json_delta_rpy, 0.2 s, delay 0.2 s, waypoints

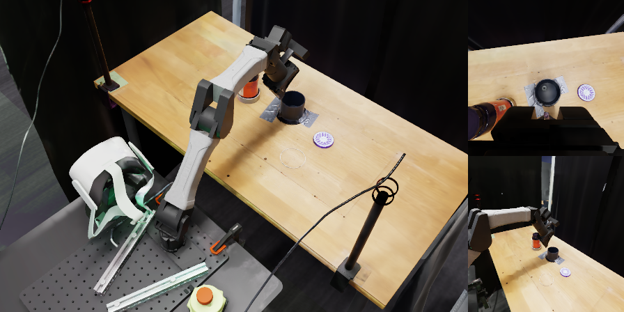R 533 119 115, 54 -6 -84, -9 -100 1, 9. Camera -297 -553 1137, 43 45 -78, 73 -69 0

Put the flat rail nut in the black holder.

{"arm": {"position": {"x": 45.4, "y": -4.3, "z": -10.0}, "rotation": {"roll": -0.6, "pitch": -6.2, "yaw": -2.2}, "grip": 0.00}}
